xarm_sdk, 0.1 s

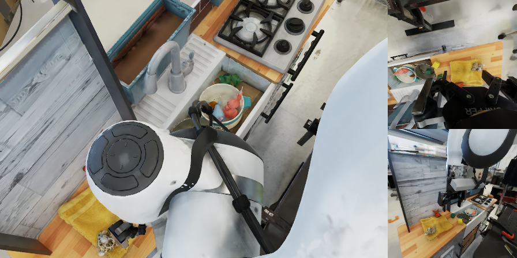R 507 269 311, 1 2 -100, 14 99 2, 90. Camera 401 295 948, 22 -28 -93, -79 -61 0
arm.set_servo_cartesian([507.3, 268.6, 310.5, 178.8, 0.5, 172.1])
arm.set_gripper_position(846)

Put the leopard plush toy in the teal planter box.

arm.set_servo_cartesian([530.7, 298.0, 284.6, 179.2, 2.2, 170.5])
